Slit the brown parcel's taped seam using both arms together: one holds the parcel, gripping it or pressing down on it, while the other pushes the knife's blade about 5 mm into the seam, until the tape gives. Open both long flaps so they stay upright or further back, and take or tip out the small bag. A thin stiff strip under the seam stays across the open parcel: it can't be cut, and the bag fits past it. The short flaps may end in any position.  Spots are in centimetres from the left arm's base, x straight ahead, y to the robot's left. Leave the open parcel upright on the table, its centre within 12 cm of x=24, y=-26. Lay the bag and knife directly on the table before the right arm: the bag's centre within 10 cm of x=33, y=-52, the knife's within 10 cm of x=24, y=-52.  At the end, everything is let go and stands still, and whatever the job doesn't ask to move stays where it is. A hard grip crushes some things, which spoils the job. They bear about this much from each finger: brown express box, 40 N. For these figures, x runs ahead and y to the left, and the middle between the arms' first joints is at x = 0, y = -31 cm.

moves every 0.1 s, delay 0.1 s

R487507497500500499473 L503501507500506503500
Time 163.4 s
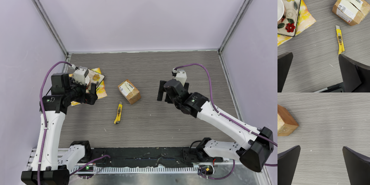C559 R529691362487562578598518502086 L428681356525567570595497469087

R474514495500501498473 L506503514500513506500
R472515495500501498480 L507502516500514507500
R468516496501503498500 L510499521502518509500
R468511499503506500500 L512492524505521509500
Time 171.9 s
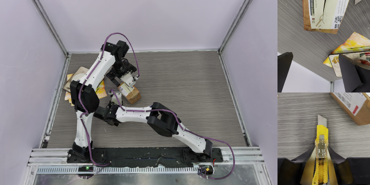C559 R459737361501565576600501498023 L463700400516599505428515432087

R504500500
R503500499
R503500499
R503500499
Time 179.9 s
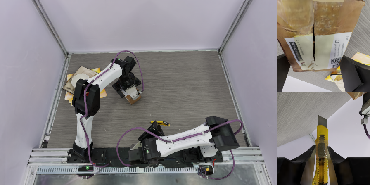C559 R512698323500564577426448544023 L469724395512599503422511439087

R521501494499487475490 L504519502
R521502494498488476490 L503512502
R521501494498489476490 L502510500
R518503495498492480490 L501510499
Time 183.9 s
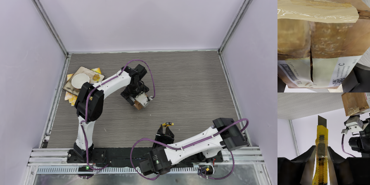C559 R520695319506565576404484522023 L481724381511599503431510429080

L513494478502482500490
L517492476503482500490
L521491473504481499490
L517491478504482499490
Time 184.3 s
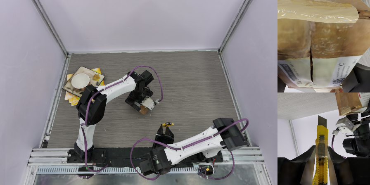C559 R520695319506565576404484522023 L485725371508600504442508419080

L520492476504481499490
L520492475504480499490
L517493480504482499490
L519493478503481499490
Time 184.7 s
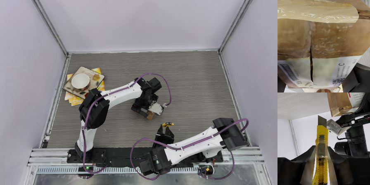C559 R520695319506565576404484522023 L492725361507600506454508411080

L520493477503482499490
L520493479503483499490
L519494482503484499490
L517496487503486499490
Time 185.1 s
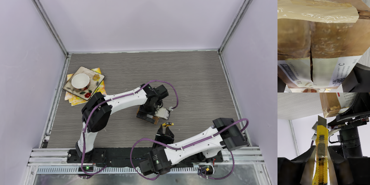C559 R520695319506565576404484522023 L498724352507599507466509406080

L513499491503487500490
L509500495502490501490
L506504500502493502490
L504505504502495501490
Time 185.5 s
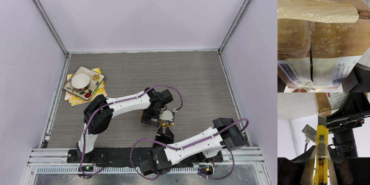C559 R520695319506565576404484522023 L500725347507599508475510404080

L503507506502497501490
L503508507502498501490
L503510507
L503513507
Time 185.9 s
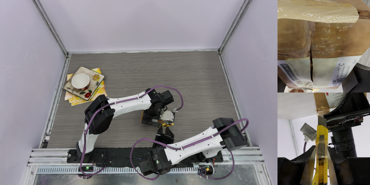C559 R520695319506564576404483521023 L500726347506599508477509403080

L502511507
L501509507
L501507506
L501506506
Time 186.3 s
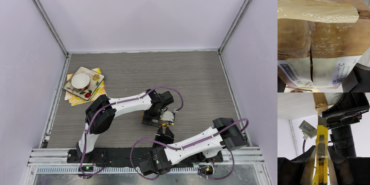C559 R520695319506564576404483521023 L501727347506599508477510403080

L501506505
L501503504
L501500503
L501500502
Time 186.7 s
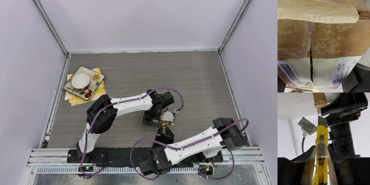C559 R520695319506564576404483521023 L501729348505599509477510403080

L501500502
L501500502
L501499502
L501499502
L501500501
L501499501
L501499501
L501499502
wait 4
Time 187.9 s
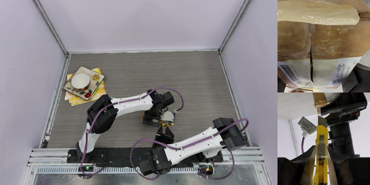C559 R520695319506564576404483521023 L501729348505599510477511403080

hold
L501499499500500499514
L501499499500500499507
L501499499500500499507
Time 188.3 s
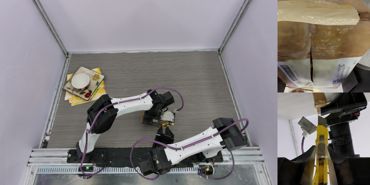C559 R520695319506564576404483521023 L501729349505599511477512403086

hold
L499500498
L499500498
L502500498498501496500
L506500499497501492500
L509499499496502486500
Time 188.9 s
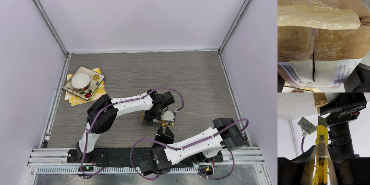C559 R520695319506564576404483521023 L502729349507599511478513403086

L510497498494503481500
L510492500494504476500
L513488503495504473500
L514488503495505471500
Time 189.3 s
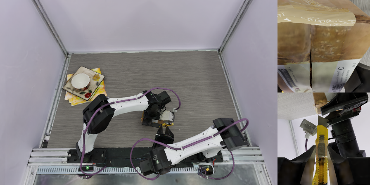C559 R520695319506564576404483521023 L503731348522597506479511403086

L515489502495506471500
L514489501495506470500
L514488501495507470500
L514487501495507469500
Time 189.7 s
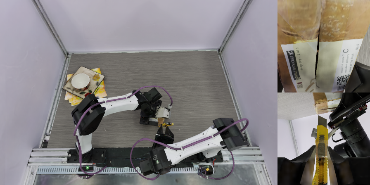C559 R520695319506564576404483521023 L503731348542591501480510402086

L515485501496507469500
L514485501496507468500
L513484500496508468500
L513483500497508468500
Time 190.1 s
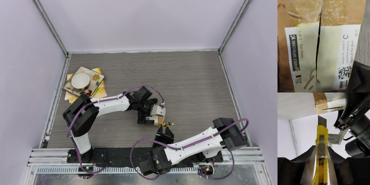C559 R520695319506564576404483521023 L504731348560580496481509402086

L513483500497508468500
L512482500498508469500
L511482500498508469500
L509481500498507470500
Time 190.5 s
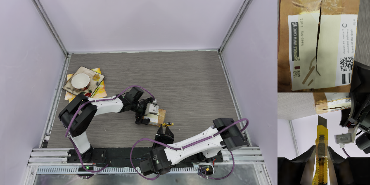C559 R520695319506564576404483521023 L505732348576565490481508402086

L508482500498507471500
L507484499498506473500
L506486499498506474500
L504491498497506477500
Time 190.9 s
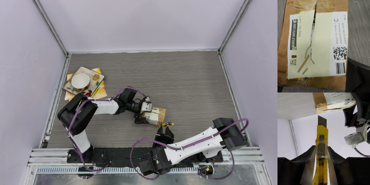C559 R520695319506564576404483521023 L507730349589544487481510402086

L502492497497506478500
L501492497498506480500
L500492497499506482500
L499493496499505484500
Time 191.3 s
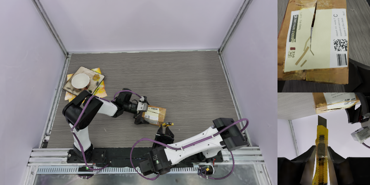C559 R520695319506564576404483521023 L507732349594530484481509402086

L497494496500505486500
L496497495500504489500
L495498495500504492500
L495500495501504494500
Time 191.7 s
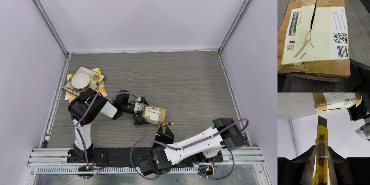C559 R520695319506564576404483521023 L507732349596521483480511403086

L493502494500503496500
L493504494500503497500
L493504494499502498500
L494501495499502498500
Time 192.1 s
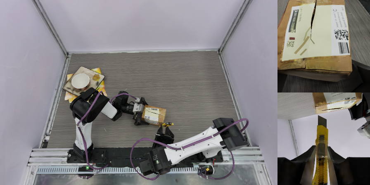C559 R520695319506564576404483521023 L507733349596519482480512403086

L494500495499502498500
L494500495499502498500
L494500495499502498500
L495500496
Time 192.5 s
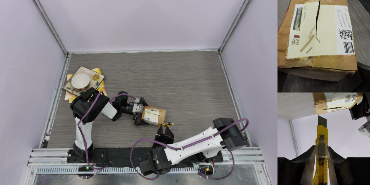C559 R520695319506564576404483521023 L506733348597518482479512403086

L498500497
hold
hold
hold
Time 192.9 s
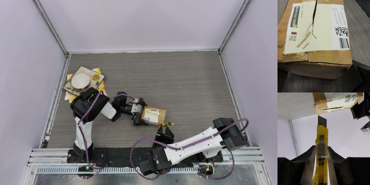C559 R520695319506564576404483521023 L506733348597517480478512403086

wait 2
L498500502
L495499503
L494498504
L495498503
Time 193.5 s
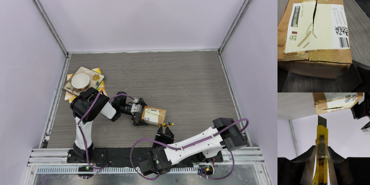C559 R520695319506564576404483521023 L505733348597517481479512403086

L498499501
hold
L500498500
L500498500
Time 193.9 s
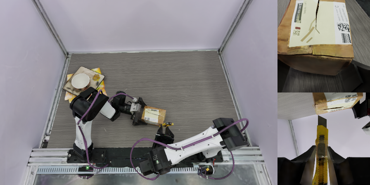C559 R520695319506564576404483521023 L504733349597517481479511403086

L500498500
L500497500
L501496501
L501495502
